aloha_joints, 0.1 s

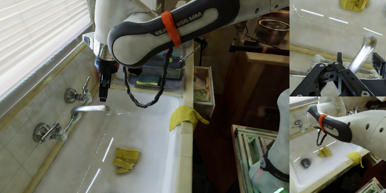R joints 21 6 -23 -109 4 130 -21, 649 -16 411, 23 0 -97, -28 96 -6, 55. Camera 391 433 828, 18 -73 -66, -97 -24 0
[0.366, 0.111, -0.407, -1.910, 0.067, 2.273, -0.363, 0.62]

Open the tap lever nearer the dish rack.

[0.303, 0.211, -0.402, -1.767, 0.118, 2.204, -0.668, 0.62]
